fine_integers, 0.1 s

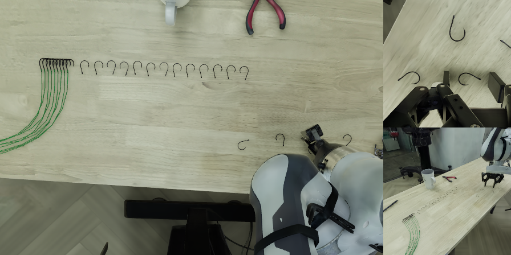R 490 -257 12, 0 0 -100, 87 50 0, 54. Camera 645 -10 751, -15 2 -99, 1 -100 -2
48952,-25651,1160,-15708,-27202,-76,5390

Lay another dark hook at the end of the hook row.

48953,-25650,1157,-15708,-27202,-76,5009
